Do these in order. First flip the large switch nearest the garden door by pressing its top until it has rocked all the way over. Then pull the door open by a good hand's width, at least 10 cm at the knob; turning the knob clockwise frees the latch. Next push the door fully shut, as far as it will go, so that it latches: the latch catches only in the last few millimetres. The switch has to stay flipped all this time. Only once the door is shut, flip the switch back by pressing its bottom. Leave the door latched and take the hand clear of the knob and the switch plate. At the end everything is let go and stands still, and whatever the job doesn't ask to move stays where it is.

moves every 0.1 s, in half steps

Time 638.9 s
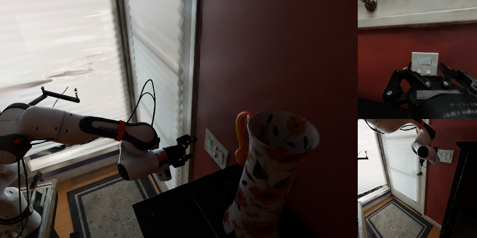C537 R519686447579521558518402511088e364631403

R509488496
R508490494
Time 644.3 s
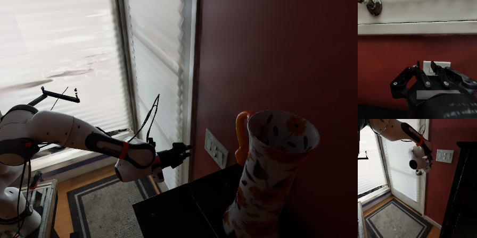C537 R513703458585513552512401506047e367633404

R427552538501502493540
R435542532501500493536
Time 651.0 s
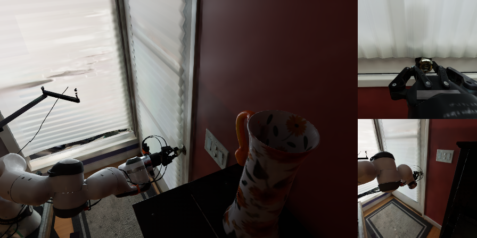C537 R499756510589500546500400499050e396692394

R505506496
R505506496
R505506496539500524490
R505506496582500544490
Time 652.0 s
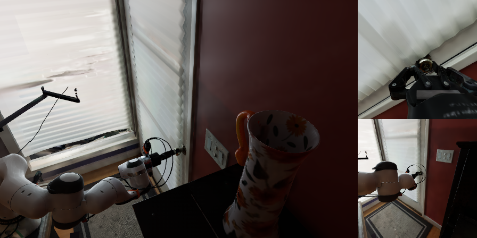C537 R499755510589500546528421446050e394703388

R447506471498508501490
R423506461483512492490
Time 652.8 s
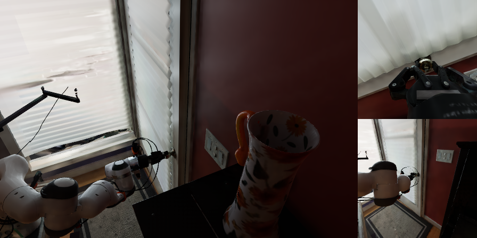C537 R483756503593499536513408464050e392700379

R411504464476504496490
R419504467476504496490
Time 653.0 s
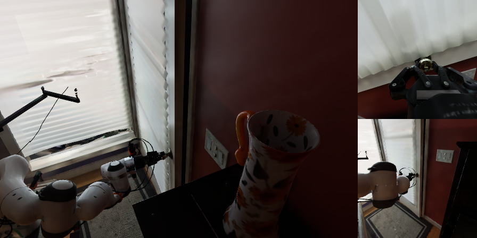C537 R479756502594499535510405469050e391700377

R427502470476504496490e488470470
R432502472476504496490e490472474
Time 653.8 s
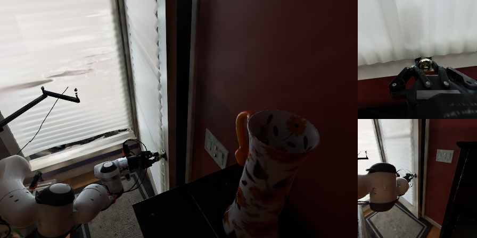C537 R471756499595499532503401489050e389701373

R448500478476504496490
R451500481484502499490
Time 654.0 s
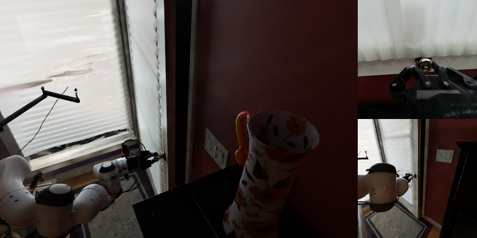C537 R470756499595499531501400495050e389701373

R457500482491502500490
R461500483
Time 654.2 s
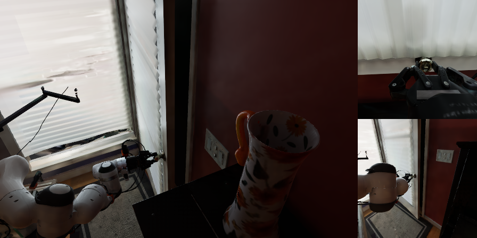C537 R470756499595499531500400496050e389701373

R462500484
R464500484
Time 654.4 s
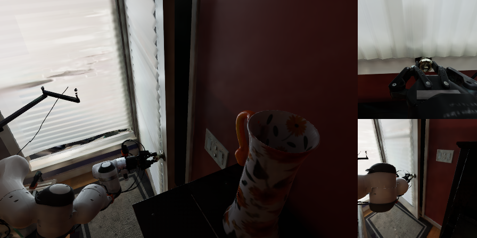C537 R469756499595499531500400496050e389701373

R464500484
R467500485
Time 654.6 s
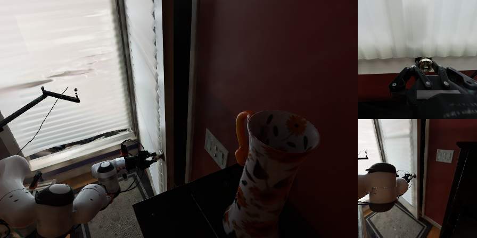C537 R468756498595499530500400497050e389700373

R472500487
R477498489
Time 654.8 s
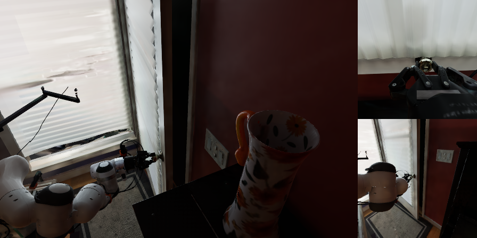C537 R467756498595500530501400497050e389699373

R482498490
R490498492
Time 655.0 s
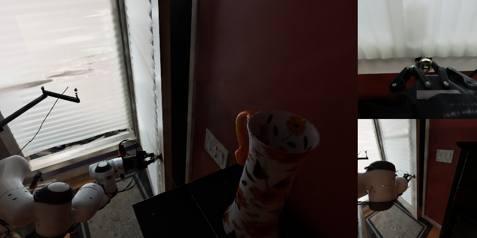C537 R465756497595500530501400497050e389698372

R497498493
R502498495
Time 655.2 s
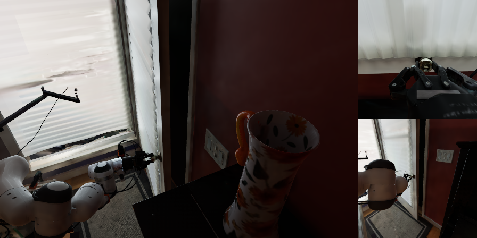C537 R464756497595500531501400498050e389697372

R505498496
R506498495
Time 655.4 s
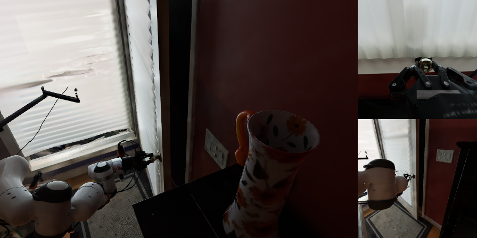C537 R464756497595501531501400498050e389696372

R507498497
R507498497
R529498502500498500490
R551498510500494500490
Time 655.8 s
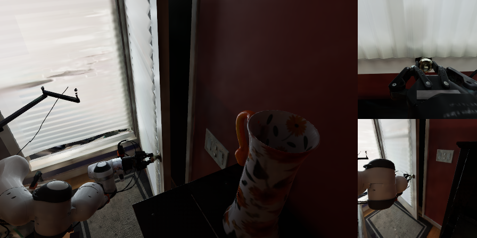C537 R464756497595501531501400498050e389696372

R579498519500490500490
R607498528500488500490
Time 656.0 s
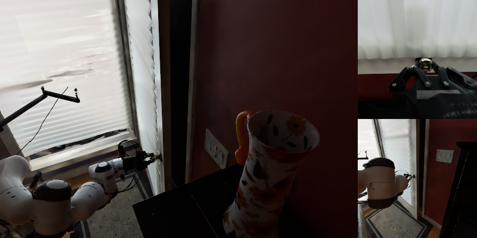C537 R466756498594501534502400498050e389695373

R608498530502490499490
R621498534501492497490
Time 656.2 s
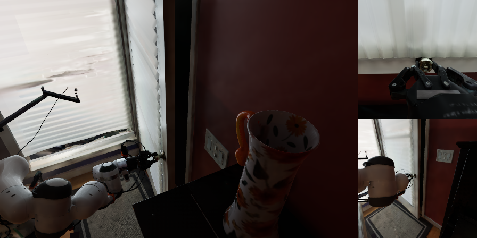C537 R471756499593502537503400498050e390693374

R628498538503492497490
R610498533503494497490
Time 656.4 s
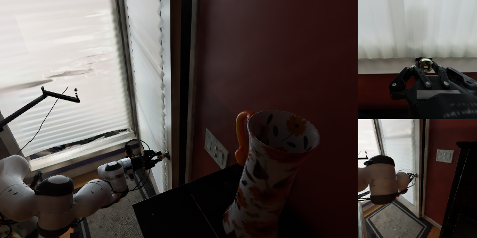C537 R477756501592502539503400498050e391693377

R608498534503494497490
R606498535503494497490e520532553
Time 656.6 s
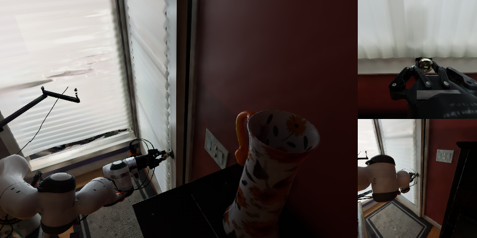C537 R482756503591502541503400499050e392693380

R602500535503492497490e517534552
R597500535503492497490
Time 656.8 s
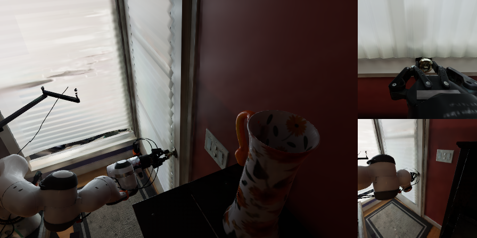C537 R487756505590502543503400499050e393693382

R587500531503494497490
R577500528503496497490
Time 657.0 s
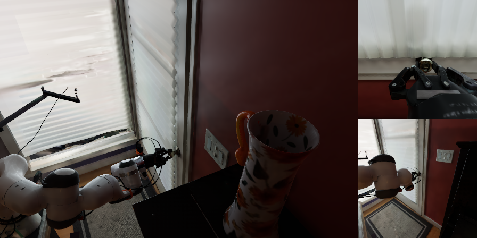C537 R491756506590503544503400499050e394694385

R568500524
R560500521503498497490
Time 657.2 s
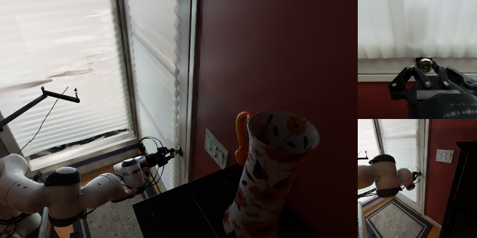C537 R494756508589503545504400499050e394694387

R555500519505498496490
R550500517505498496490
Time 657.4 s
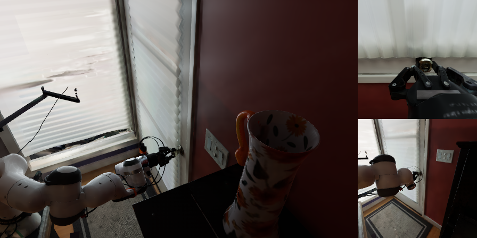C537 R496756508589503545504400499050e395694388

R547500516505498496490
R544500515505498496490
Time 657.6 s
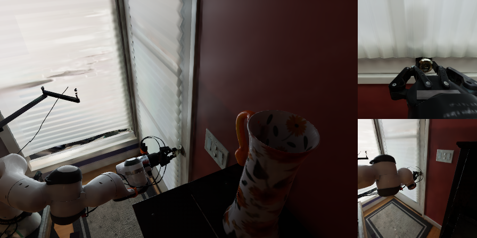C537 R497756509589503546504400499050e395695389

R544500515505498496490
R542500516505498496490
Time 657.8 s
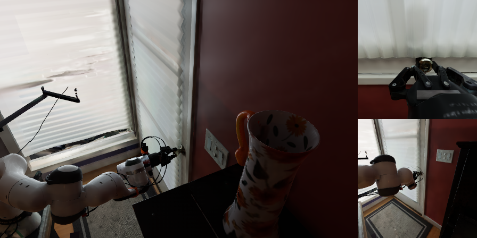C537 R497756509589503546504400499050e395695390

R542500514505498496490
R542500514505498496490
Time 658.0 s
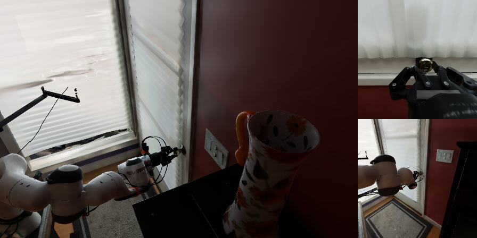C537 R498756510588503547504400499050e395695390

R540500515505498496490
R540500515505498496490
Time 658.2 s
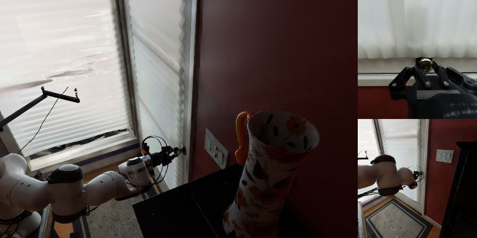C537 R499756510588503547504400499050e395695391

R539500513505500496490
R539500513505500496490
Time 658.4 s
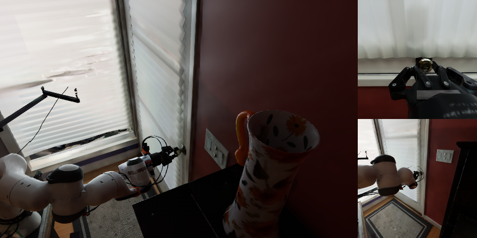C537 R499756510588503547504400499050e395695391

R539500513
R539500513
R539500513
R539500513
R539500513
R539500513
R539500513
R539500513
R520508511502502495539
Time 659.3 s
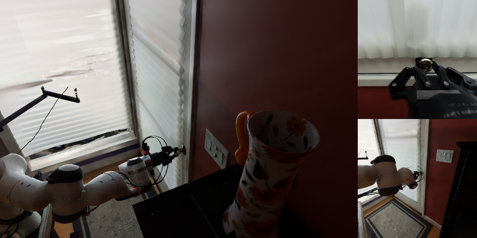C537 R499756510588503547504400499050e395695391

R502518508499506494539
R502518510499506494539
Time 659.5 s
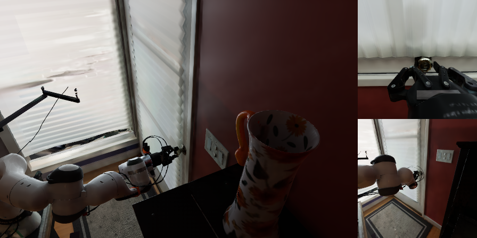C537 R500755509589501546502400499062e395695391

R497522512498502496531
R486528513497500497521
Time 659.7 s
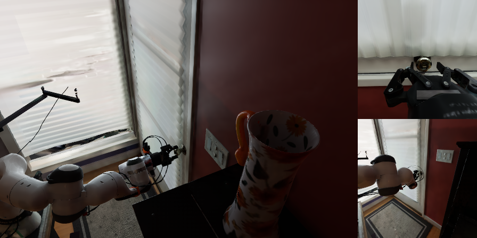C537 R500755509589501545502400498082e395695391

R480530509497500497511
R462530498
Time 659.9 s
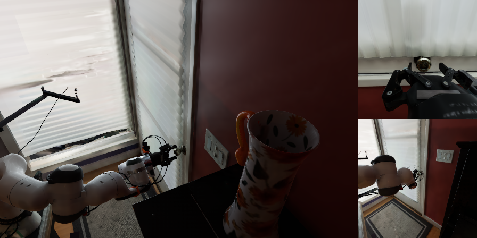C537 R499755509589500545501400498089e395695390

R445530486
R437518463
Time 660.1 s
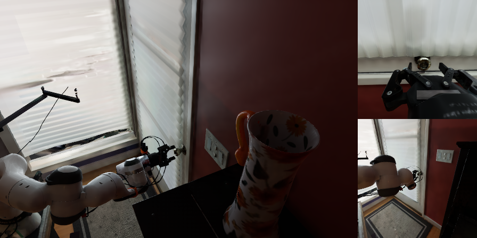C537 R496756508590500544501400498089e395695388

R433506445
R436490437
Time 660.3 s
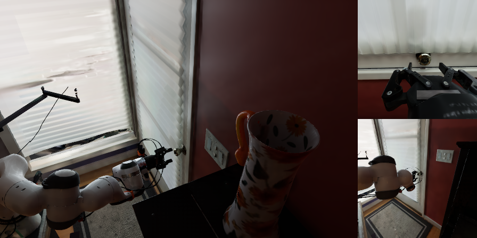C537 R492757503590502543503400498089e393694383

R456458423499494494500
R479430415500490491500
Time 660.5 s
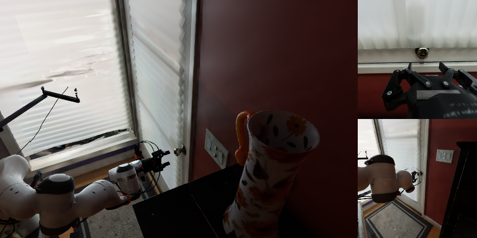C537 R489754496590501543502400498089e390692376

R505408410499488489480
R522400413500486491480
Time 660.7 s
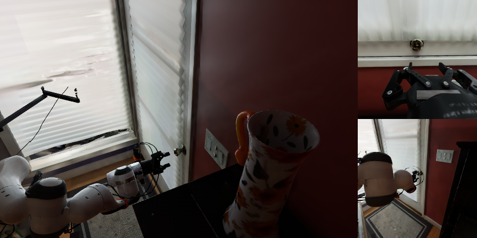C537 R491748487590500543500400498081e387688369

R536396420503484492466
R546394428503484492477
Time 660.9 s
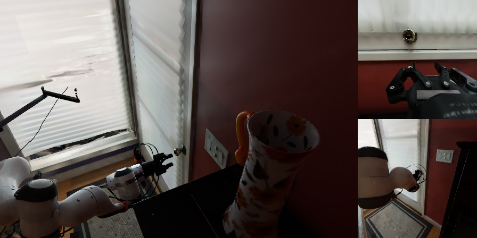C537 R493740479589498545499400498061e383683364

R553394434503484492470
R563396436503484492481
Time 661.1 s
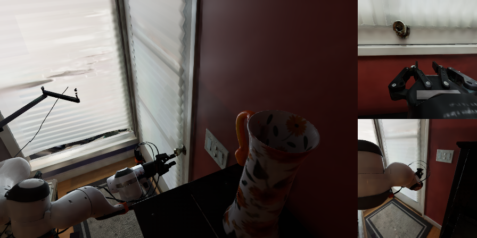C537 R496732473588496548497400497048e380679361

R575396437503486492468
R583396436504486494476e492470502
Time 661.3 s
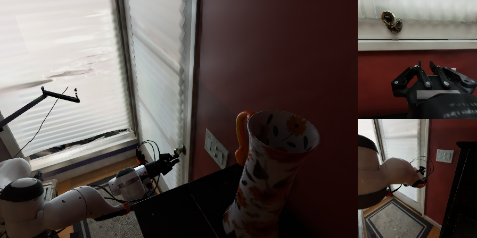C537 R501725467586494550496400496029e378676359

R590396437502488495470e497476508
R592394436502488495480
